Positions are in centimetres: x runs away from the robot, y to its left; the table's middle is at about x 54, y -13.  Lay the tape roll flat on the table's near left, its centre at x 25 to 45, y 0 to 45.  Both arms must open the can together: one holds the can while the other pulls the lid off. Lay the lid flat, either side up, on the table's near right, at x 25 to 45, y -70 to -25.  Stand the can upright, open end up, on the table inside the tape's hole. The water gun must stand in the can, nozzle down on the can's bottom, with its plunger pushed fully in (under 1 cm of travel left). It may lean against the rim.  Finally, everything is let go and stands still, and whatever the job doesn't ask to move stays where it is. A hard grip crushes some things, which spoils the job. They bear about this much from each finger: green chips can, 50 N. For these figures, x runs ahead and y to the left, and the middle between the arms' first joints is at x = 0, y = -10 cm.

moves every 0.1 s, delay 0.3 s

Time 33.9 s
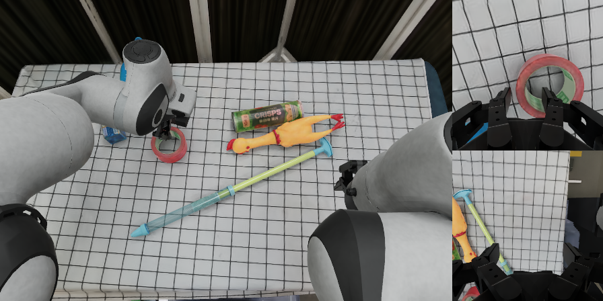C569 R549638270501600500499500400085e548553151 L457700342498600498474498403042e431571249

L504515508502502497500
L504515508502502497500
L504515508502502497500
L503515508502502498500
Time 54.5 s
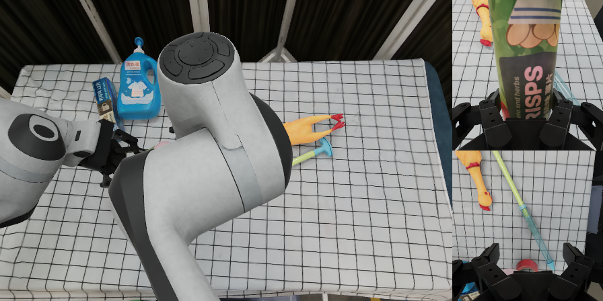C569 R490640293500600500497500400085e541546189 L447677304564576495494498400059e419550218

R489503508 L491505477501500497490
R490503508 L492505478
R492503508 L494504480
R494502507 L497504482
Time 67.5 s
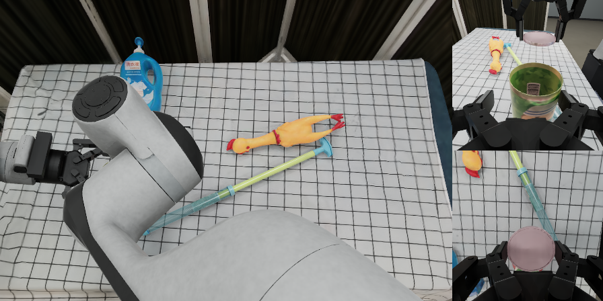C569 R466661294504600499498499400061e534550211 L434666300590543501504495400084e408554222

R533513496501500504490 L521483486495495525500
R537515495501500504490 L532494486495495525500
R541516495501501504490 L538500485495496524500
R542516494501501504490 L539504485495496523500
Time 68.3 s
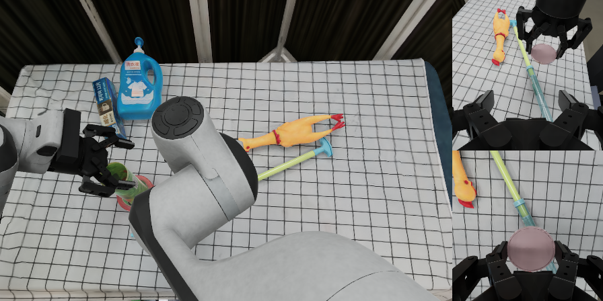C569 R488671292503600499498499400061e538548205 L452654299570572504516490402084e427546197

R540515496501501504490 L525525492498495523500
R540515496502501504490 L522530494498495522500
R540515497502501504490 L521533495498495521500
R541515496502502503490 L521536497498495520500
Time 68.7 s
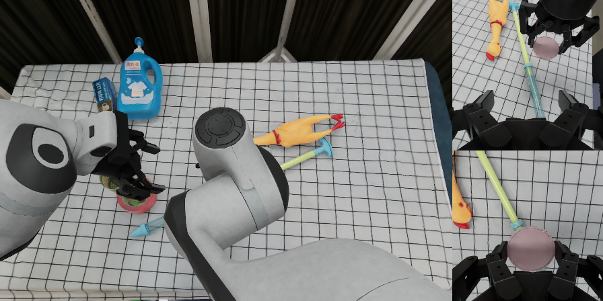C569 R501677290503600498498498400061e540547203 L465658297555583504522489403084e431546193

R541515496502502503490 L522538500498495520500
R541515497502501503490 L524539502499495519500
R541515497502501503490 L526539504499496518500
R541515498502501503490 L528537506499496517500
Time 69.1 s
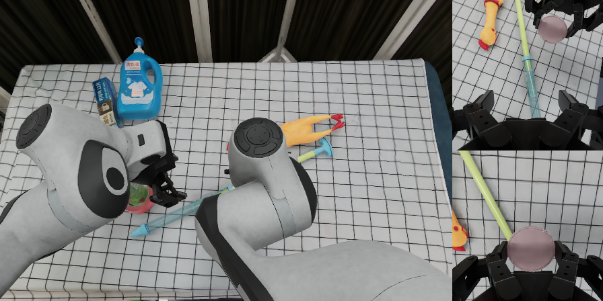C569 R514683289503600498498498400061e542547203 L473667295539592503529491405084e434546195

R541516498502501503490 L531535508499496515500
R541517499502501502490 L535534510499496514500
R542518499 L537534511500496513500
R542520500 L540534511500496512500
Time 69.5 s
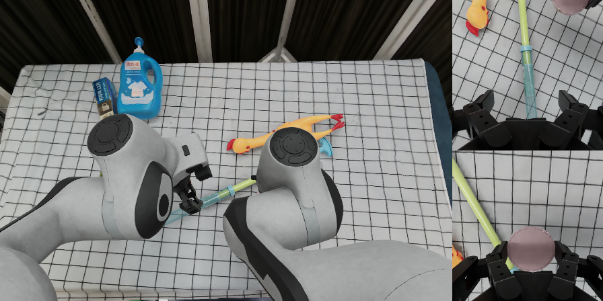C569 R527687287502600498498498400061e544547203 L479678292519598501534494406084e434548205

R542521500 L541534511500496511500
R542525501 L530525511500497507500
R541529502 L519515510500498504500
R536533503 L508505511
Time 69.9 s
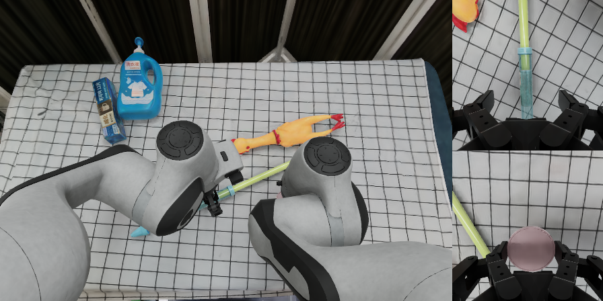C569 R539691285501600499497499400061e546547205 L489688292504600500539499408084e432551219

R529534503 L501499511502500502500
R522533504 L499496510503501502500
R514526505 L501496508503501502500
R511523506 L502497506502501502500
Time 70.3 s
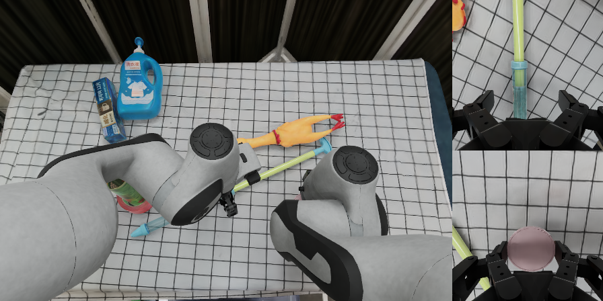C569 R550698284501600499497499400061e549548210 L493693293502600497541497409084e433555227

R509520507 L502498503
R509518508 L502499501
R510518508
R510517508
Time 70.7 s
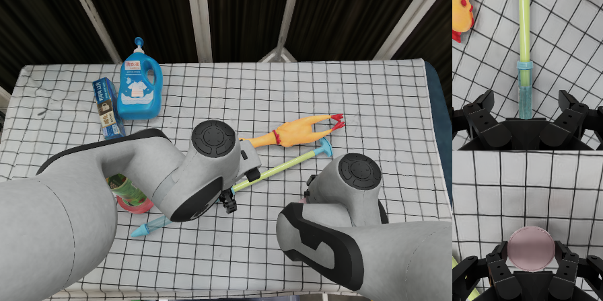C569 R552704283500600499497499400061e550550216 L493692295500600499541500409084e433555227

R510517509
R510517509
R510517509
R509514510
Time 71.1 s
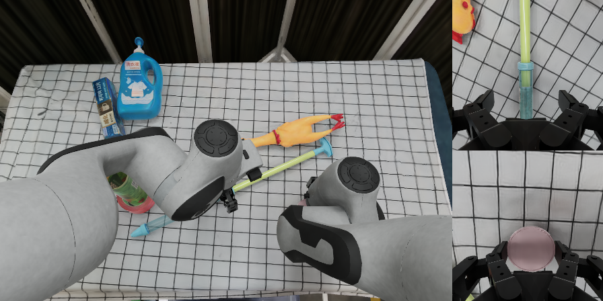C569 R553707283500600499497499400061e551552219 L493692295500600500540500408084e433555227

R509511510
R508509510
R508507510
R508507509
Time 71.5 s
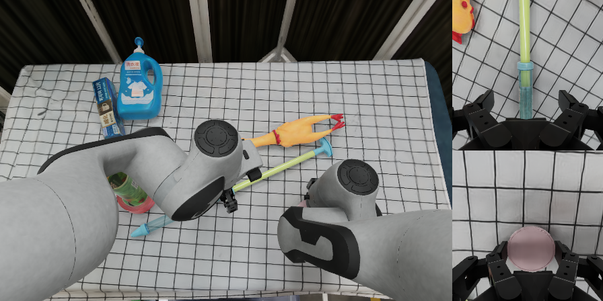C569 R553709283500600499497499400061e551553221 L493692295500600499540500408084e433555228

R508507509
R506507507
R504506505
R501504503
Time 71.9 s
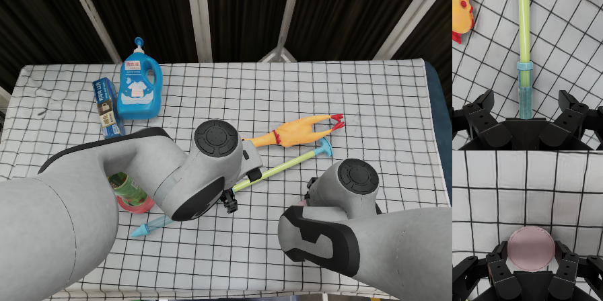C569 R554709284500600500497500400061e552553223 L493692295500600499540499408084e433555228

hold
hold
R499497499
R499497499
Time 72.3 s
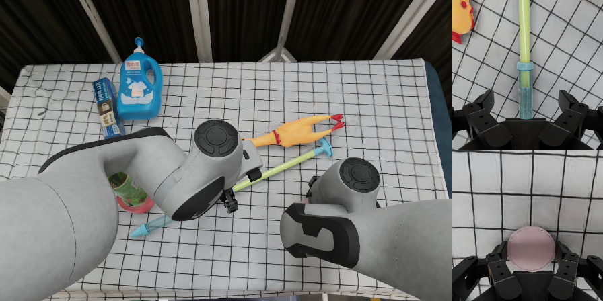C569 R556712285500600500497500400061e552555225 L493692295500600499540500408084e433555228

R499497499
R499497499
R499497499
R499497499
R499497499
R499497499
R499497499500500500519 L500508501500500500467
R499497499500500500519 L500516502500500500467
R499487498500500500519 L500529503500500500468
R499476498500500500513 L501540505501500499483
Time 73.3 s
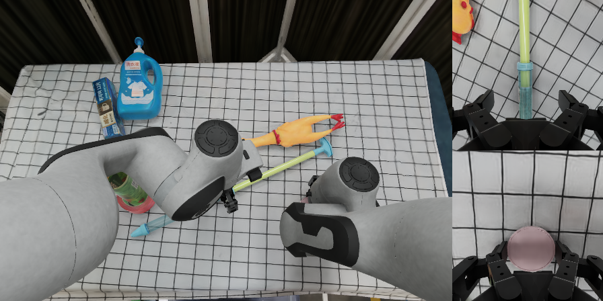C569 R556712286500600500497500400061e552555225 L493692295500600499540500408084e433556229

R507465498499499501500 L503546505
R515458497499498501500 L504547503
R516463497 L505537503
R523471497499499501500 L504522504
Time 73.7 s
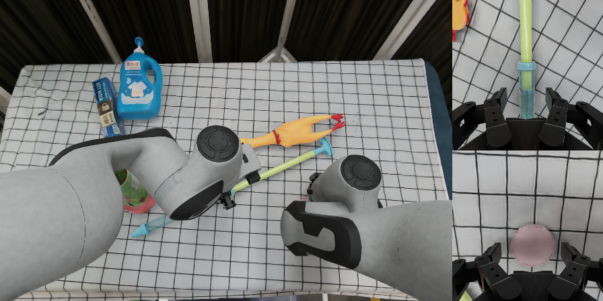C569 R556707287501600500498500400080e552553221 L492700295498600500540501408051e434559234

R527481498499498501500 L504508505
R532487499499497502500 L502499506
R536490501499497502500 L501496506
R538490503498497502500 L500496504
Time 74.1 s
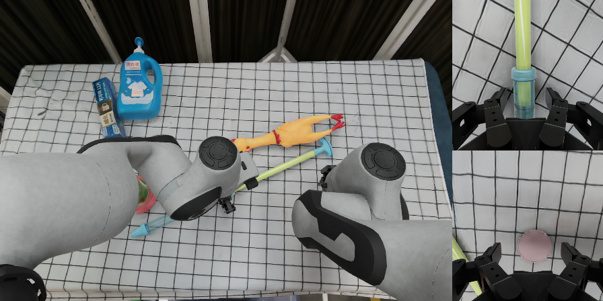C569 R563696288502600501501501400080e552549212 L493711295499600498540498408051e435564241

R538488506498497502500 L500497503
R535488507498498502500 L499497502
R530489507499498502500 L499497501
R524491506499498502500 L498497500
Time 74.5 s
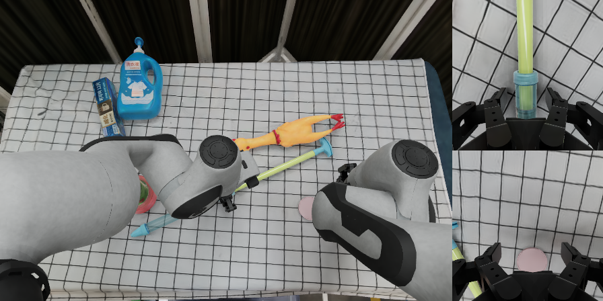C569 R574693288502600501506500400080e554548209 L494711296500600499540499408051e435565242

R514495504 L498496500
R511496503499500503500 L498497499
R510497502499500503500 L498497499
R510497502499500503500 L498499498
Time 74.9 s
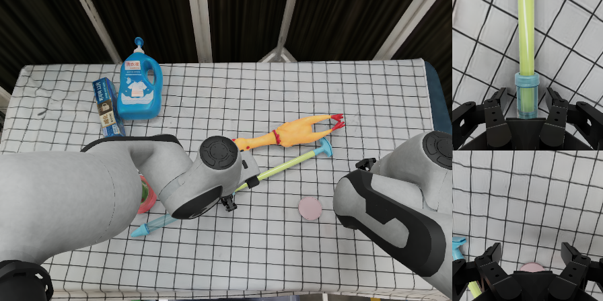C569 R583690290502600501510501400080e555548208 L494710296500600500540500408051e436565241

R510497502499500503500 L498500497
R509497502499500503500 L498501496
R509497503499500503500 L498501496
R509498503499501503500 L499500498
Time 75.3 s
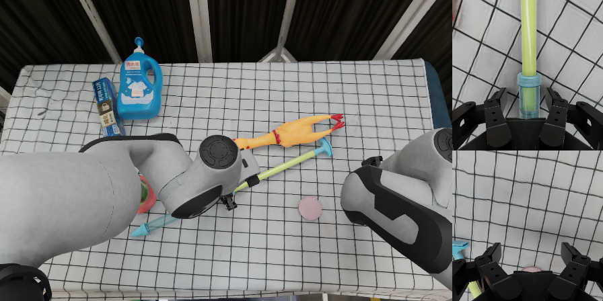C569 R586689290502600501511500401080e556548208 L494710297500600501540501408051e436564241

R507498502499501503500
R504500502499501503500
R501501501499501503500
R499502501499501503500
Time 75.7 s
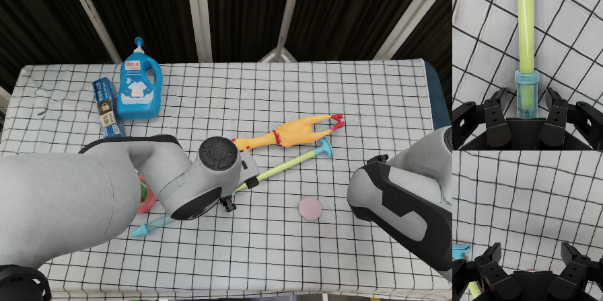C569 R589688290502600501512500401080e556548208 L493710296500600500540500408051e436564241

R499502501499501503500
R499502501499502503500
R500502502
R501502502
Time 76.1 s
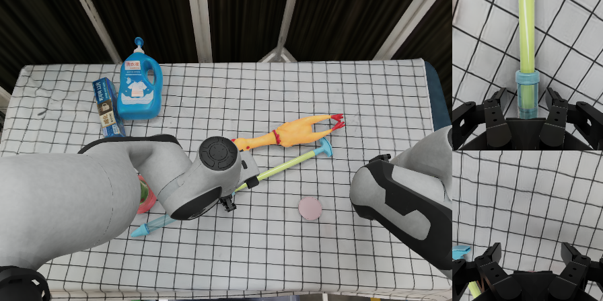C569 R589687290502600501512500401080e556548208 L493710296500600500540500408051e436564241

R501503501
R501503501
R501504501
R500503501
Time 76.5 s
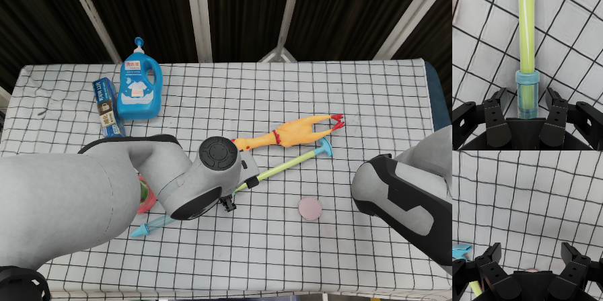C569 R589687291500600500511500401080e556548208 L493710296500600500540500408051e436564241

R500503501
R500502501
hold
hold
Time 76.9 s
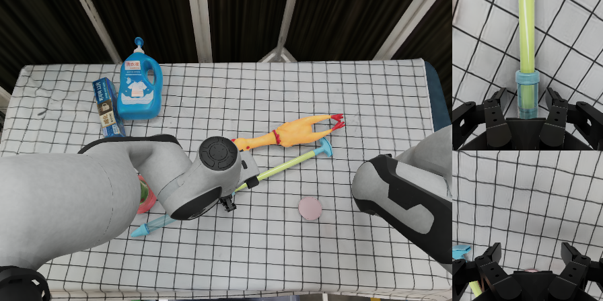C569 R589688290500600500511500401080e557549209 L493710296500600500540500408051e436564241

hold
hold
R500499500500500500460 L500500500499500500460
R500499500500500500460 L500500500499500500460
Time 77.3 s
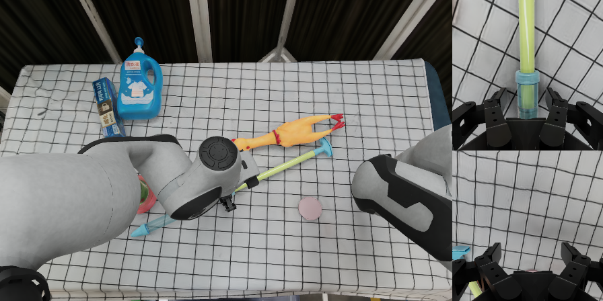C569 R589688291500600500511500401080e557549209 L493710296500600500540500408051e436564241

R500499500500500500460 L500500500499500500460
R500499500500500500460 L500500500499500500464
R500500500500500500474 L500500499499500500475
R499500500500500500486 L500500499499500500474
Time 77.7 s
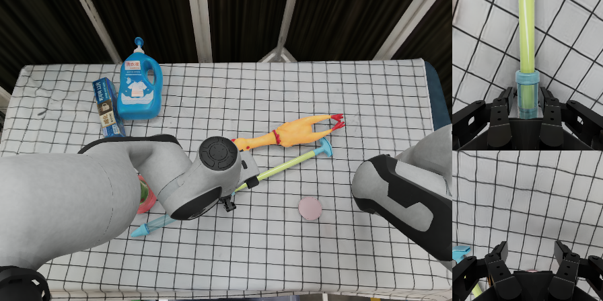C569 R589688291500600500511500401048e557549209 L493710296500600500540501408025e436564241

L500489495499503500474
L500477490499505500490
L499465482499509500490
L497457477500512500490
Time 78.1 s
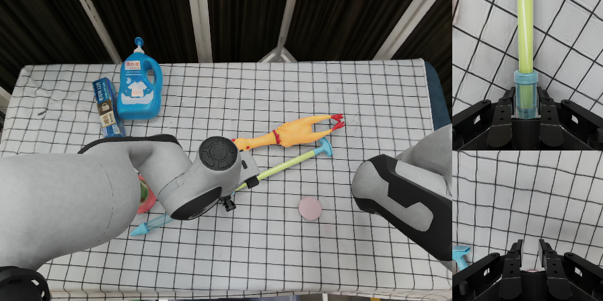C569 R589688291500600500511500401022e557549209 L493709296500600500540500408025e435563240

L493455474501513501490
L491463477502511501490
L490470478502511501490
L491477480501510501490
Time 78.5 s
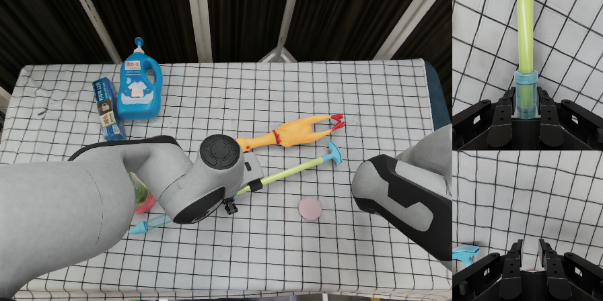C569 R589688291500600500511500401022e557549209 L496701291501600498531498405025e434559234

L492481482501510501490
L494484485500509501490
L495486488501507501490
L495487491501506500490
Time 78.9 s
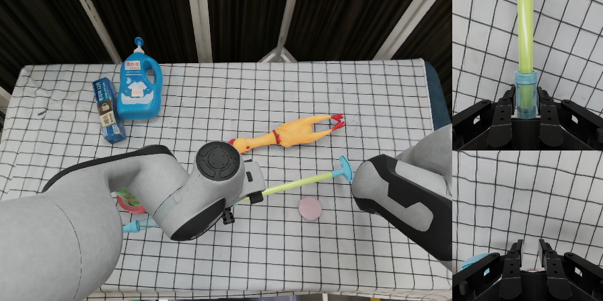C569 R589688291500600500511500401022e557549209 L494693285500600499522499402025e434553224

L495488492501505500490
L495488492501505500490
L495488492501505501490
L496489494501505501490
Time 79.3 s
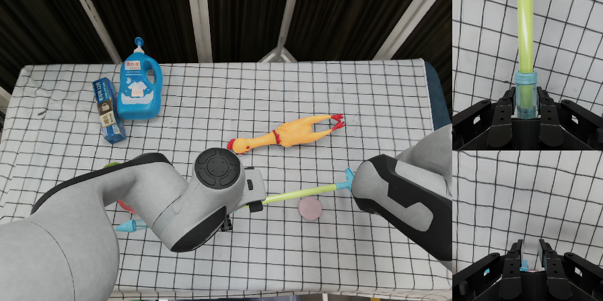C569 R589688291500600500511500401022e557549209 L494691282500600499516499401025e434551218

L496491496501504501490
L497493498
L497494499
L497495500
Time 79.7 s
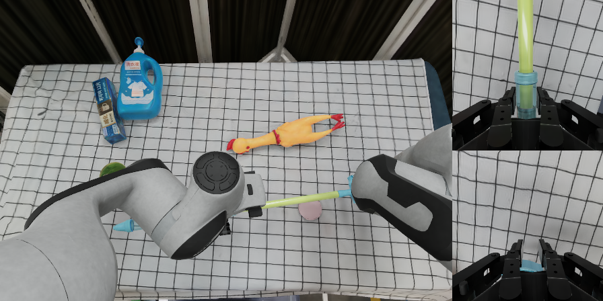C569 R589688291500600500511500401022e557549209 L494689280500600499513499401025e435550215

L497495500
L497496500
L498496500
L499498500
